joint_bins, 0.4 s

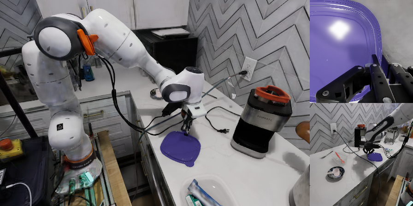R joints -4 2 -11 -133 1 137 38, 499 -135 16, 0 0 -100, 82 57 0, 13. Camera 120 -563 592, 35 74 -57, 90 -44 -2

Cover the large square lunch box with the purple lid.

122 103 121 139 122 93 98 0
